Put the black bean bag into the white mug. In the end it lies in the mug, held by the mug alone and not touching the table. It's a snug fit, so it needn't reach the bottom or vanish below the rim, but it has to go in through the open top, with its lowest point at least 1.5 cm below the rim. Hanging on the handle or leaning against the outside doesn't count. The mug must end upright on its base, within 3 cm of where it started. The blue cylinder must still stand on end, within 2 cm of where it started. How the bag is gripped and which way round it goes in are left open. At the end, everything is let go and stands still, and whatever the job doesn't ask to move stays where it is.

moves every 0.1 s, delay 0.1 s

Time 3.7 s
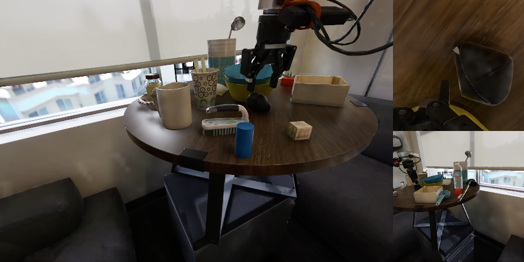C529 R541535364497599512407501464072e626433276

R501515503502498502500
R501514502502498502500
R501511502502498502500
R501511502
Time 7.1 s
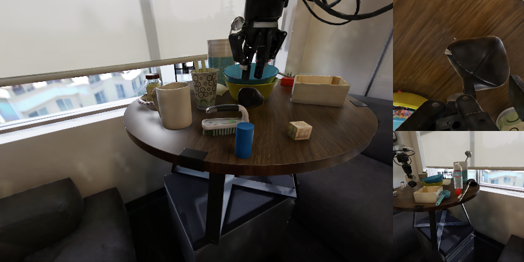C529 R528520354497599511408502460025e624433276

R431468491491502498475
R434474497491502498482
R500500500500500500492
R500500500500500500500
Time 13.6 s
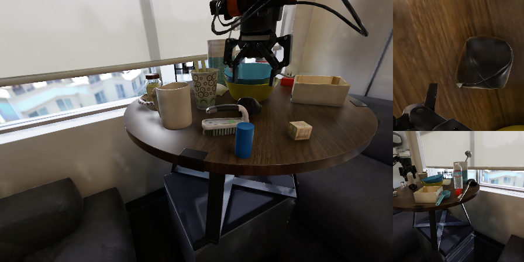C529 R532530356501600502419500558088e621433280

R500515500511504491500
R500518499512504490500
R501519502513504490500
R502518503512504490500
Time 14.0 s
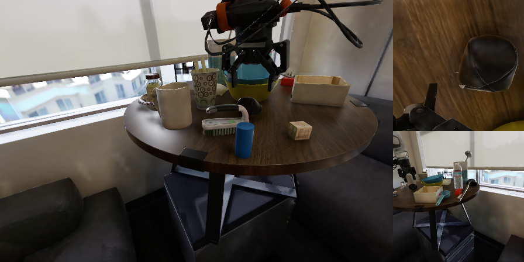C529 R532533356512598512421502562088e619434281

R501517502510503493500
R501515502507503495500
R501513502506502496500
R502510502505501497500
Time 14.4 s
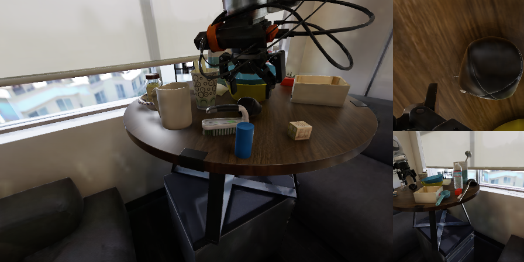C529 R532537356519596519424502565088e617434283

R501510501504500498500
R501511500503500498500
R501509500
R501508500
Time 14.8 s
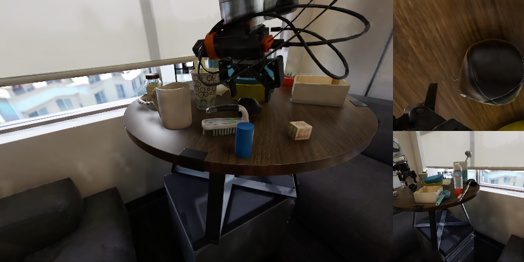C529 R532539356521596520425503566088e616434284

R501506500
R500504500502499500460
R500503500502499500460
R500503500502499500460
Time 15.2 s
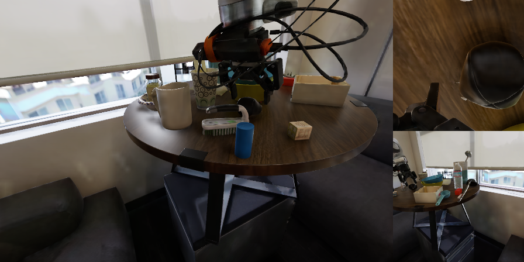C529 R533540356522596520425503566076e615434284

R500503500502499500460
R500503500502499500460
R499502500501499501460
R499502500501499501460
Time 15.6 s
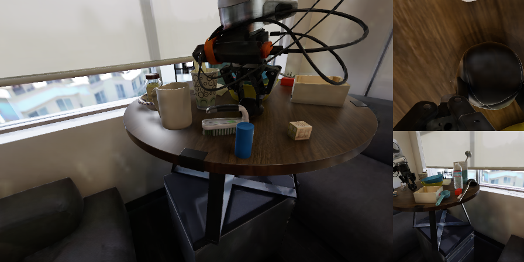C529 R533540356522595522424503565040e615434284

R500502500500500501460
R501502499500500501460
R501501499500500501460
hold
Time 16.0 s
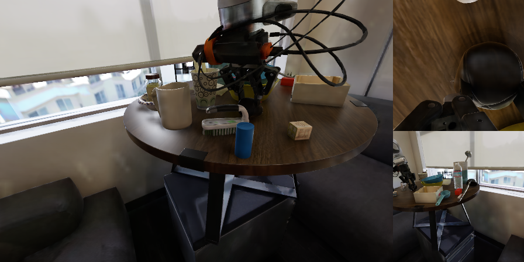C529 R532541356521595523424502565040e615434284

R501501499
R501501499
R501501499
hold
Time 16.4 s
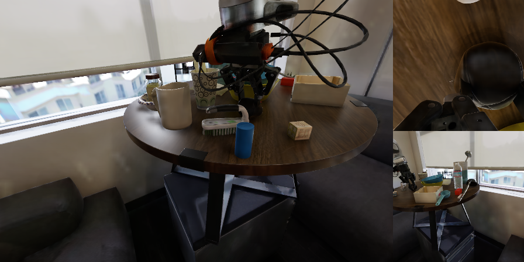C529 R532541356521595523424501565040e616434284

hold
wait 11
R501501499499500499528
R501501499499500499528
R501501499499500499528
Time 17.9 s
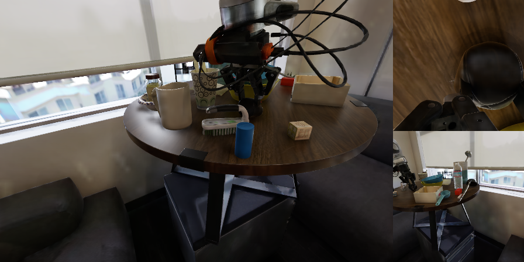C529 R533541356521595522424501565047e616434284

R500499500500500499521
R496495503501499500511
R495493504
R495493504
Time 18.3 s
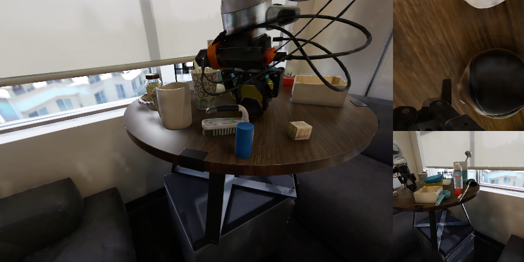C529 R534543355522595521424503565068e616434284

R496493504
R497494504
R499496503
R501498502
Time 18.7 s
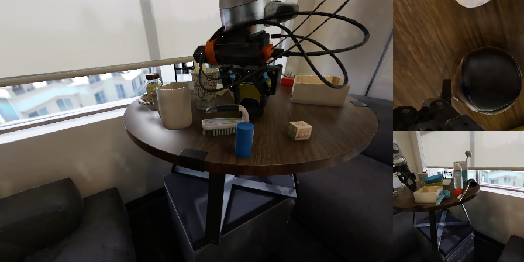C529 R532541356520595522424501565068e616434284

R502500501
R502500501
hold
hold
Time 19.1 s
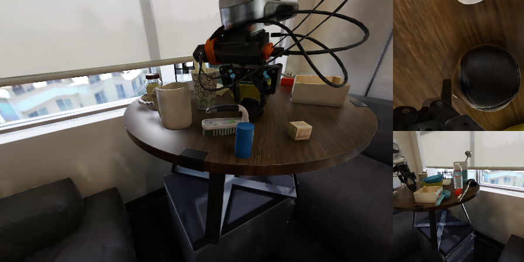C529 R533541356521595522424502565068e616434284

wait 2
R501502498499503506500
R502503496498505511500
R502504496497506513500
R505504496498505513500
R506503496499504510500
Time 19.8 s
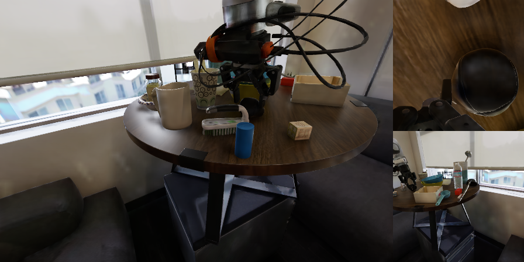C529 R532542356515597519427498568068e617434283

R505502496500502507500
R504501497501501505460
R503501497501501504460
R503501497500501504460
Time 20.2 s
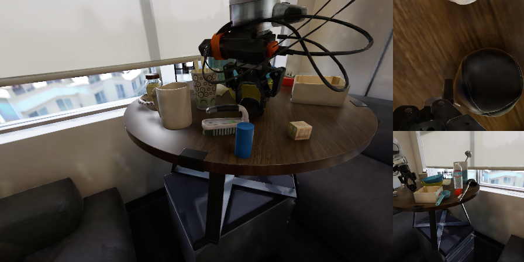C529 R533542356512597519427496569055e618434281

R502501498500501504460
R503501498500501503460
R503501499500501502460
R503501499500501501460
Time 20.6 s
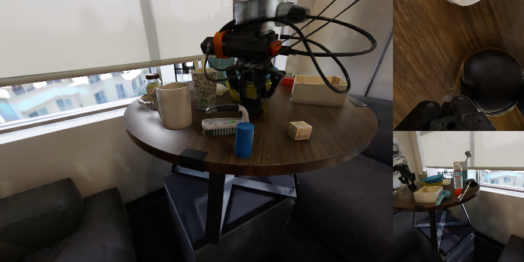C529 R533542355509598519428493569042e619433279

R502501500500500500460
hold
hold
hold
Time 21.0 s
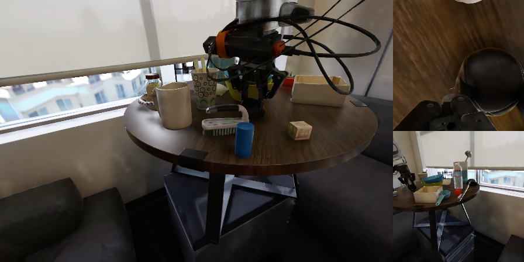C529 R533542355509598519428493569042e620433278

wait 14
R499492500
R499484500
R495470504
R492456507
R481446507
R473442506
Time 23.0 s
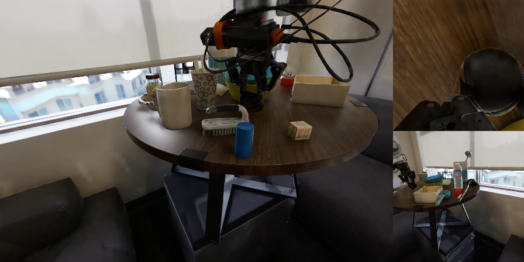C529 R531534357510598520428493569042e620433279

R462444500
R454450495
R451459492495501502490
R450466490492502503490
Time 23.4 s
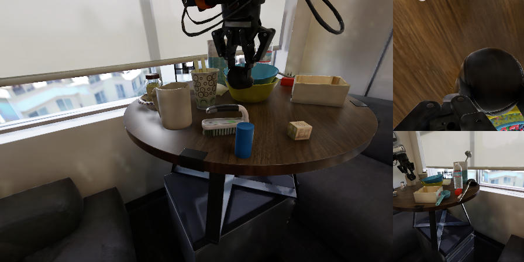C529 R521519357509598520427493568042e617434282

R457474491491502503490
R457477490489502504490
R455478487487502505490
R458479486487502505490
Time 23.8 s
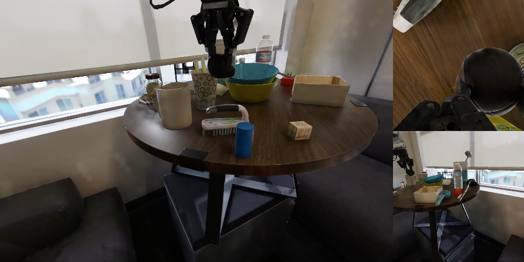C529 R509513355505599511427496568042e612436289

R455479485489502504490
R456480485491502503490
R457482484493502502490
R467485487495502502490
